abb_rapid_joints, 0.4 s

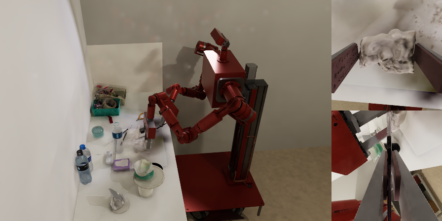R joints 111 -106 -109 -91 37 63 71, 370 97 152, 42 83 -36, -51 -11 -85, 4. L joints -131 -101 138 -86 -20 117 -62, 462 173 80, 12 2 -99, 11 -99 0, 68. Camera 500 1558 1260, -9 -82 -56, -99 11 0
T_ROB_R: MoveAbsJ [111.2,-105.7,-109.5,-91.3,37.3,62.9,71.4], vmax, fine, tool0;
T_ROB_R: g_MoveTo 3.8;
T_ROB_L: MoveAbsJ [-131.3,-101.2,138.4,-86.1,-19.6,116.8,-61.8], vmax, fine, tool0;
T_ROB_L: g_MoveTo 67.9;

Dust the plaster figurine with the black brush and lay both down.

T_ROB_R: MoveAbsJ [119.9,-108.9,-115.3,-77.5,36.2,54.3,75.7], vmax, fine, tool0;
T_ROB_R: g_MoveTo 0.0;
T_ROB_L: MoveAbsJ [-132.0,-101.2,138.9,-85.0,-19.2,116.0,-67.2], vmax, fine, tool0;
T_ROB_L: g_MoveTo 26.6;
